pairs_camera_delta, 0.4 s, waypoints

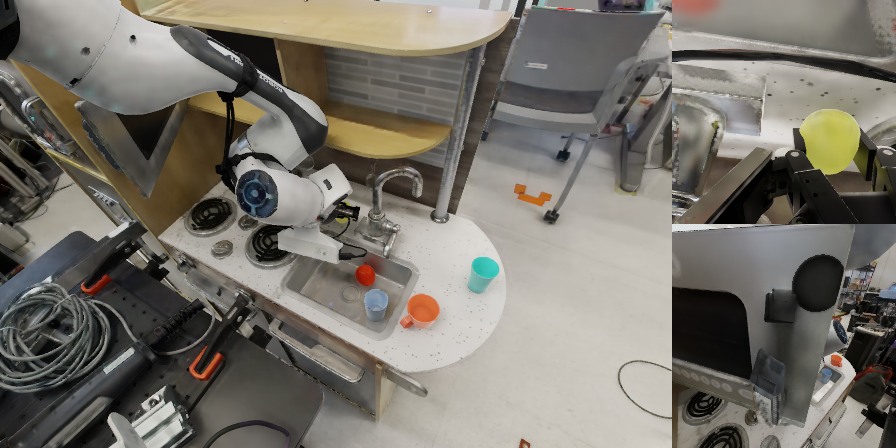R 18 -30 787, 38 5 92, -90 -19 38, 39. Camera 602, -9 -65 -76

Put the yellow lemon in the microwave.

position x=-88 y=-47 z=-124 rotation rx=+1.2 ry=-3.3 rz=-2.2 grip=-39
